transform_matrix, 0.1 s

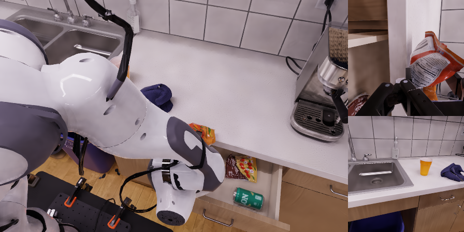R 468 -283 239, 93 9 -36, 36 4 93, 52. Camera 3 -385 942, 59 24 -77, 38 -92 0
matrix: -0.099 0.362 0.927 0.468 0.995 0.036 0.093 -0.283 0.000 0.932 -0.364 0.239; gripper: 0.052

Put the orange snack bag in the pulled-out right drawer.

matrix: -0.098 0.525 0.845 0.437 0.995 0.052 0.083 -0.303 0.000 0.849 -0.528 0.245; gripper: 0.051
